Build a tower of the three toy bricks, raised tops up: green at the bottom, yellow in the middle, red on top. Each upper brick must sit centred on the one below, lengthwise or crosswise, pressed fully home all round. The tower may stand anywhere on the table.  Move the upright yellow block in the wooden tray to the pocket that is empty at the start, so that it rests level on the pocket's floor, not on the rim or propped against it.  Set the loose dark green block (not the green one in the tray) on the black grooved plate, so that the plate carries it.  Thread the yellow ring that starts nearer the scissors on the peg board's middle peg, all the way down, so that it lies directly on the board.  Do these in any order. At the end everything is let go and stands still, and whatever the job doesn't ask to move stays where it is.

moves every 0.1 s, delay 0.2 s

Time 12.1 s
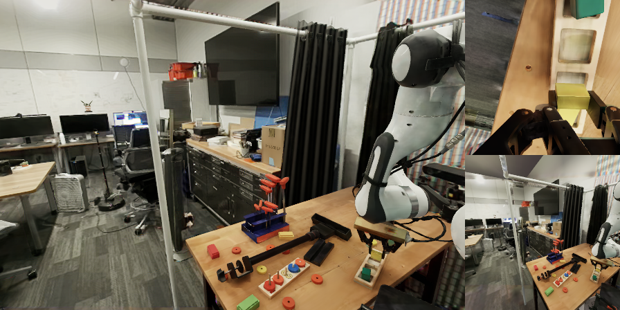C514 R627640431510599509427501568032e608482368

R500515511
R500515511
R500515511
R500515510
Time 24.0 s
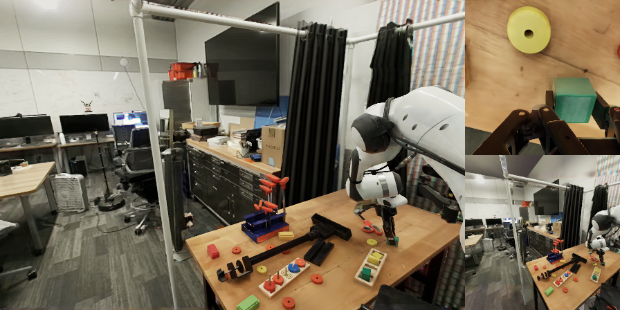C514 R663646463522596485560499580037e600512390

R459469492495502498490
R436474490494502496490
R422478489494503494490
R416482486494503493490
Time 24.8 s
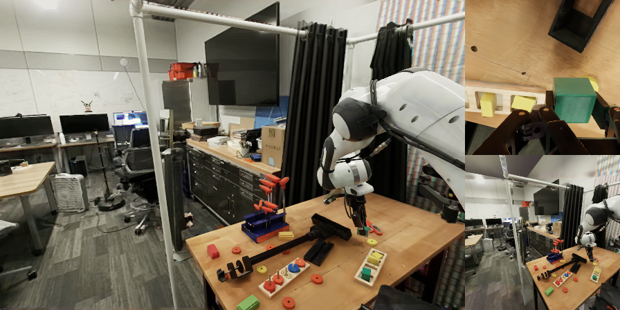C514 R621635461523595479562502578037e580503382

R429484476499504497490
R430487474501505498490
R431491473502505500490
R444503474502504501490
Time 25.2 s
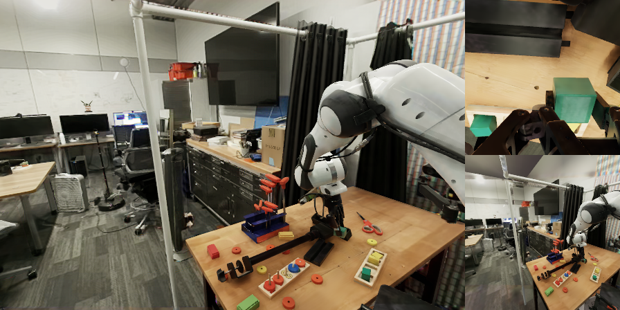C514 R600633457523595479564501577037e572500376

R456514477503504502490
R477523485503504502490
R493527492502504501490
R502523498501503500490
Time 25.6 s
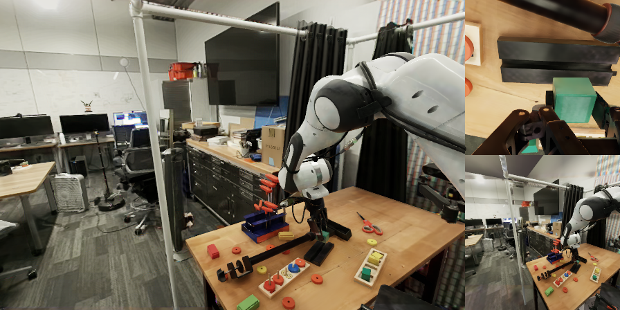C514 R583636450521596481565501576037e567497371

R505519502501503499490
R504516505
R502513505
R500511506
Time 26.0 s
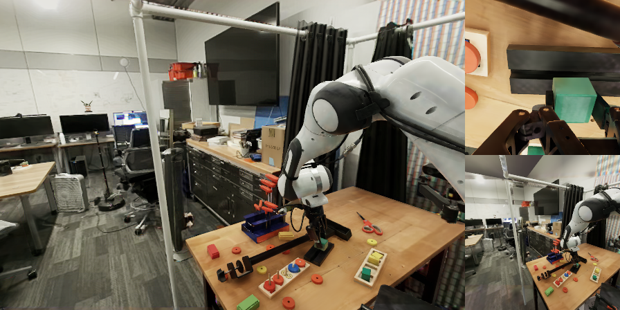C514 R584641448520596481566501575037e566499372

R500510506
R500509506
R500509507
R501508507
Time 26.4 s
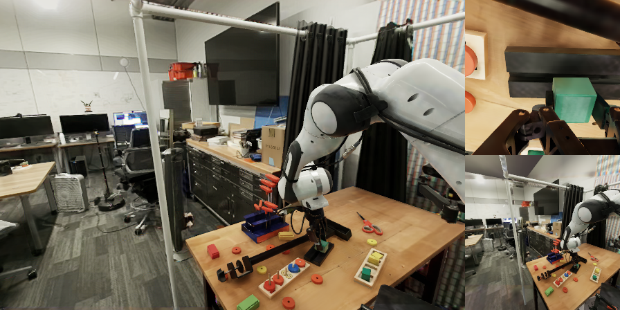C514 R584642448520596481566501575037e566500372

R501508507
R500507507
R500507507
R500506507
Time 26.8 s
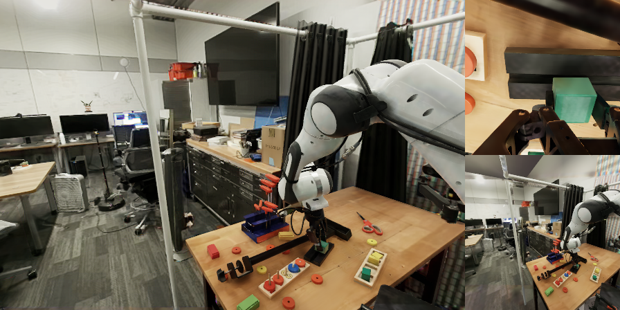C514 R584643448520596481566501575037e566500373

R500506507
R500506507
R500505506
R500503504
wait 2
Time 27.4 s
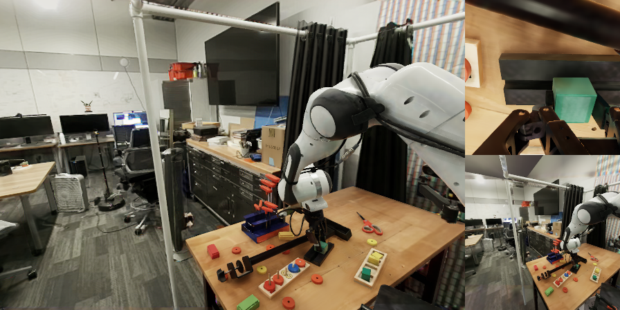C514 R584645450521596481567500574037e566502374

R500498499
R500498498
R500498498
R500498498
R500498498
R500498498
R500498498
R500498498
R500499498
R500499498
R500499498500500500514
R500499498500500500514
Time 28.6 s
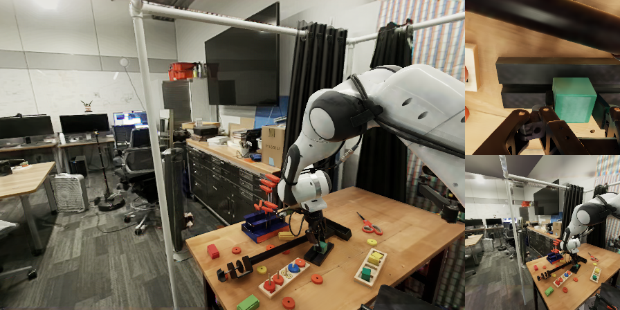C514 R584645450521596482567500574037e566502374

R500499498500500500514
R500499498500500500511
R500499498
R500499498
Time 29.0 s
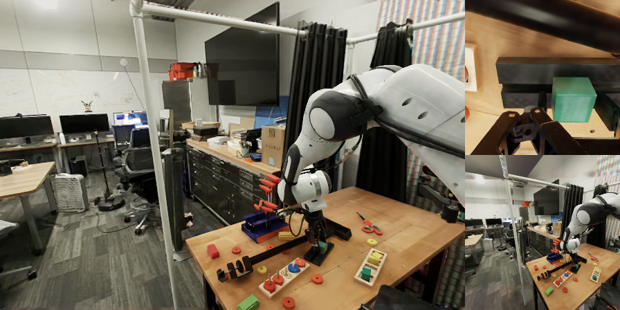C514 R584645450521596482567500574051e566502374

R500499498
R500499498
R500499498
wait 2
R499491502
R497484504
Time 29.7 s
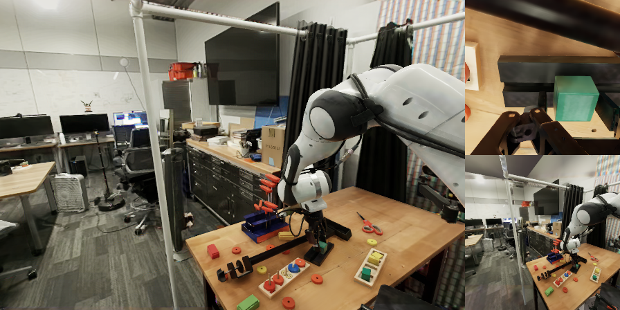C514 R584645449521596481567500574051e566501374

R496476505
R496471506
R507467508500500500500
R518465511501500501500
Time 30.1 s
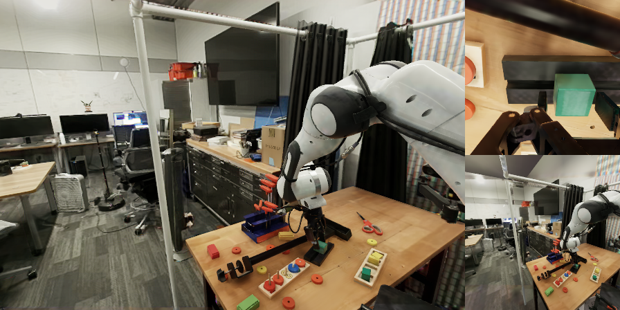C514 R582640450519596482567501574051e567499372

R546471515503500502500
R570478516505499504500
R589487516506499506500
R597493517508499508500
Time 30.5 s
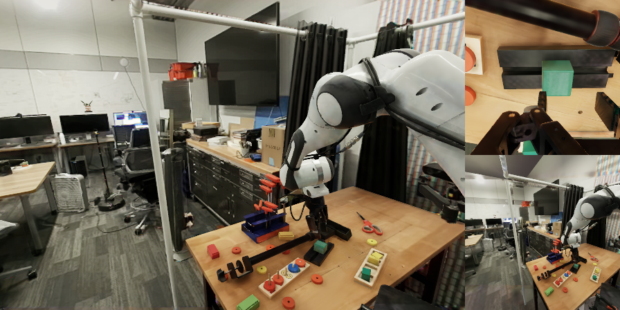C514 R589631454517597484569500572051e572494371

R596497518509500509500
R591499519510500510500
R582503520509499510500
R575507520509499509500
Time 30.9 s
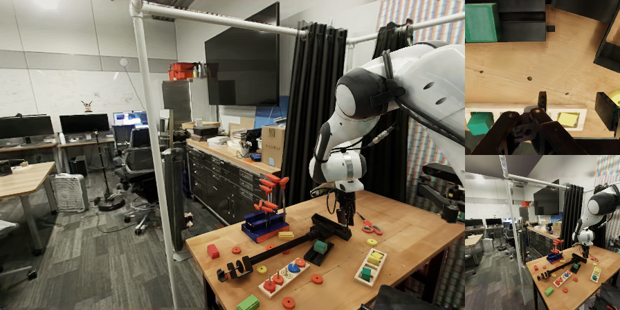C514 R620628458510599490570500571051e584492375

R557517520508499507500
R542527521507499505500
R522532520505498503500
R510536519503498501500
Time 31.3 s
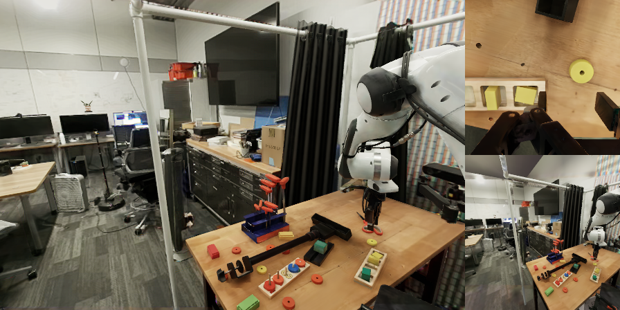C514 R641630460500600497571501570051e596493378

R504530518502497499500
R503522517502497499500
R504515516502498499500
R506510515
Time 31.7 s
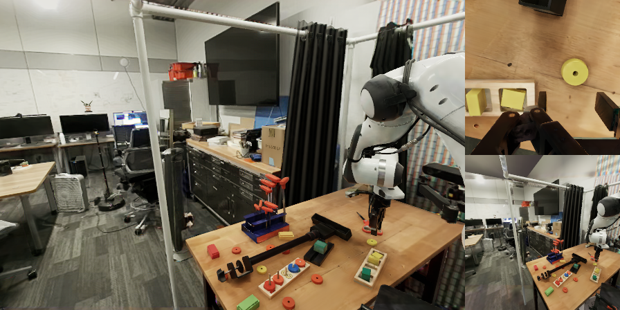C514 R642637461499600498571502571051e600496381

R506508514
R506508513
R506508511
R505508507
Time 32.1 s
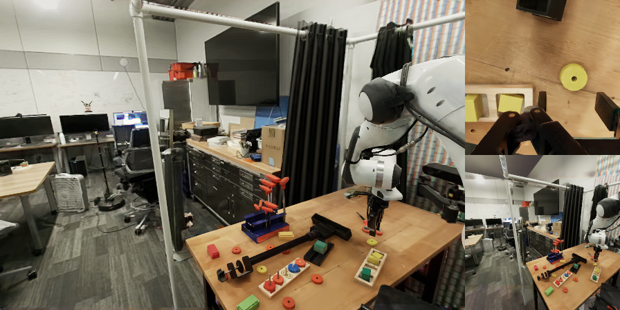C514 R642637462499600499571501571051e599497383

R503506504
R501503502
hold
R498497500
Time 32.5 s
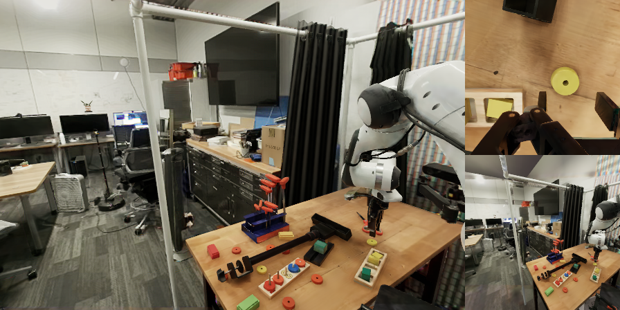C514 R644640464500600500570500571051e600500384

R498496499
R498497498
R499497497
R499497497
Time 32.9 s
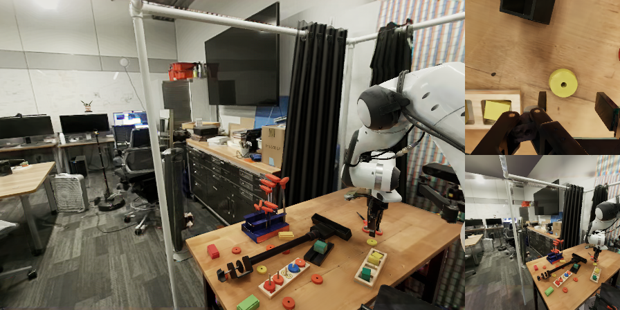C514 R644639465500600500570500572051e600500384

R499497497
R499497497
R499497497
R499497497
R499498496
R499499496
R499500497
R499500498
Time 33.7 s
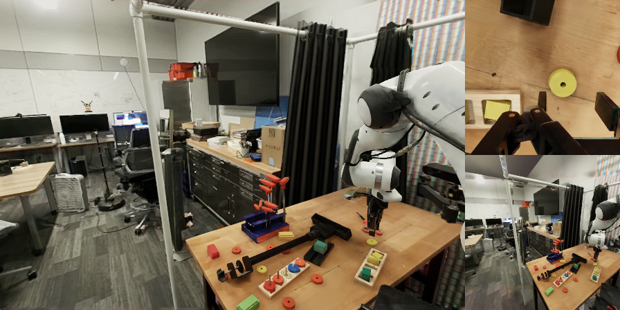C514 R643639465500600500570500571051e600500384

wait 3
R499506501
R499512502
R499520502
R501527503
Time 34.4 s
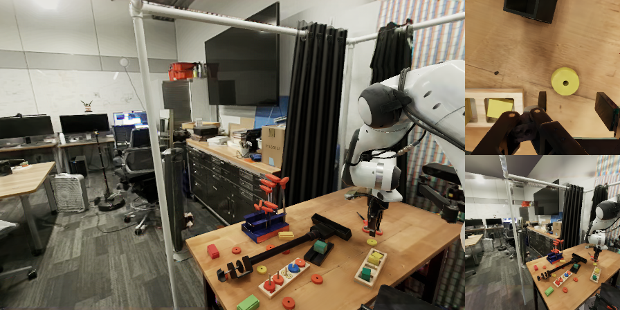C514 R643639464500600500570500571051e600500384

R503530504
R506531505
R507527507
R507521510
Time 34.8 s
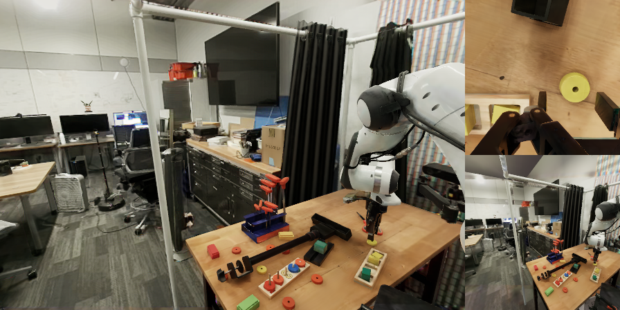C514 R641645462499600499570502571051e600502385

R507516512
R506512512
R506510512
R506510511
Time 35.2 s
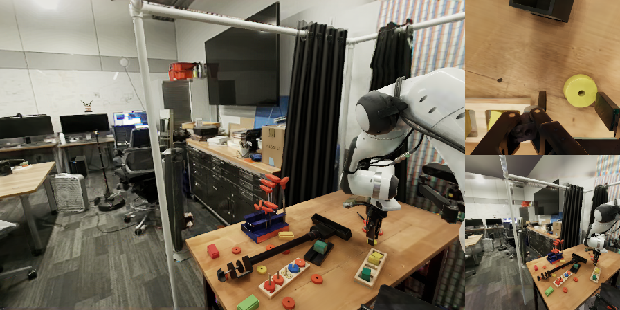C514 R642647462499600499570502571051e600504386

R506510511
R506510511
R506509509
R504507507
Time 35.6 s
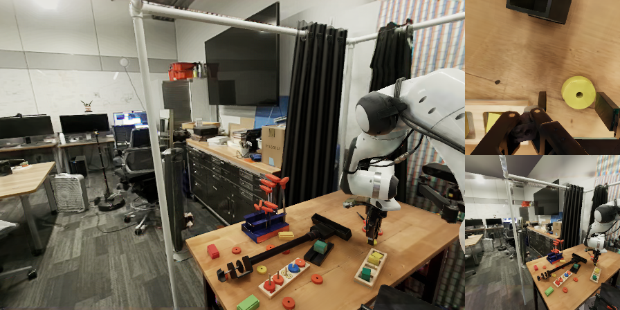C514 R642648463499600500570501571051e601505387

R502504504
hold
R499498500500500500460
R499497499500500500460
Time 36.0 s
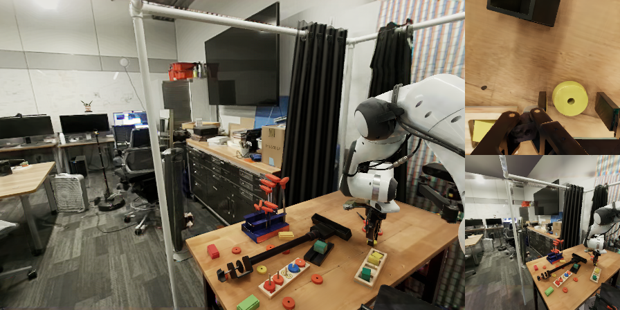C514 R643650465500600500570500571051e601507388

R499497498500500500460
R499497498500500500464
R499497497500500500465
R499497497500500500465
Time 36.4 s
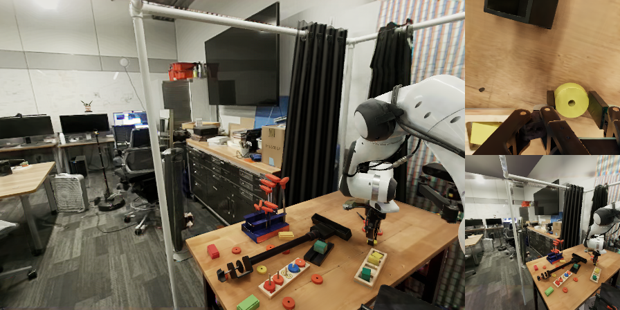C514 R643650465500600500570500572035e601508389

R499497497
R499497497
R499497497
R499498497
R499490497
R499483497
R497474497
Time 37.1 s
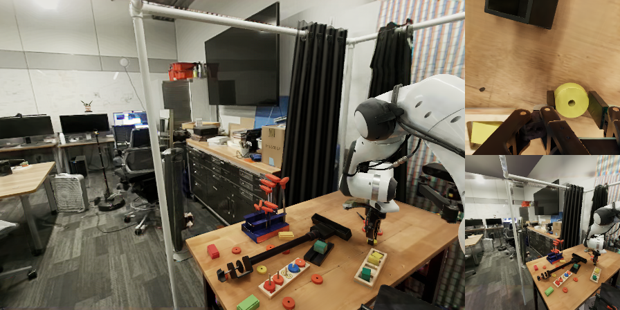C514 R643649465500600501570500571035e601506388

R496468496499498500490
R481465487498493500490
R466464478497488500490
R447468468497483499490
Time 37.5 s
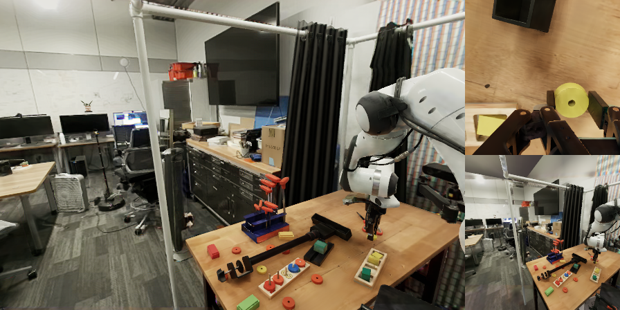C514 R642642466499600503569498572035e599501385

R435471461497479498490
R429476457498477498490
R430479457499476497490
R432481457499475497490
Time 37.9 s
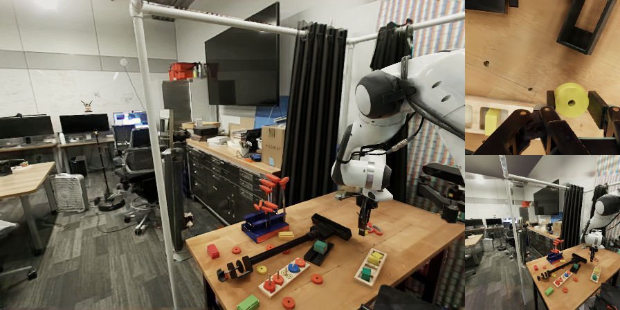C514 R623634459498600501555500583035e594491377

R433482459499475497490
R433483462500475498490
R433484464500475498490
R433484465500475498490
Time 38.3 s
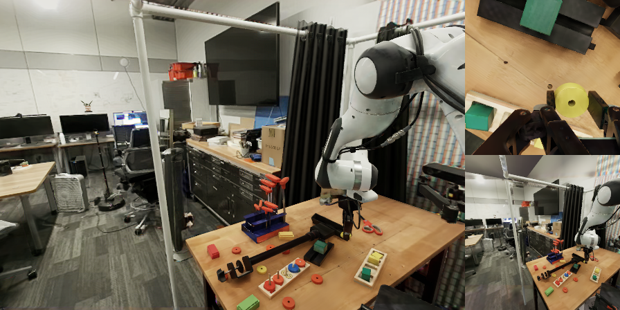C514 R601630447499600500534500594035e587483366

R432485466500475498490
R431486467501476499490
R431487468501476499490
R431489469501476499490
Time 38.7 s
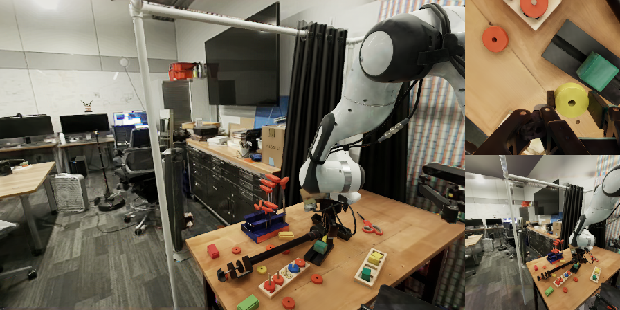C514 R576627434499600499506501600035e582477356

R432490469501476499490
R435494472501478499490
R439498475501479498490
R452508482501483498490
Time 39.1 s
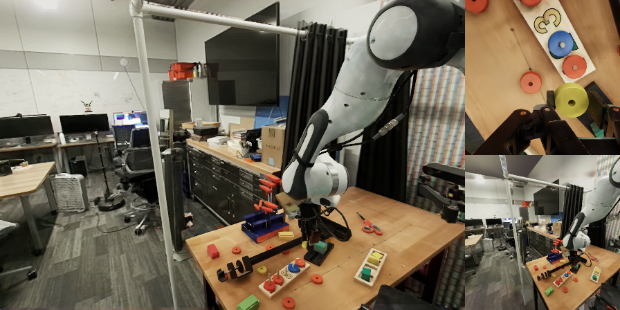C514 R556625424498600499484501599035e579475351

R464516488501487498490
R481522497502492498490
R494526504502495498490
R501522508501497497490
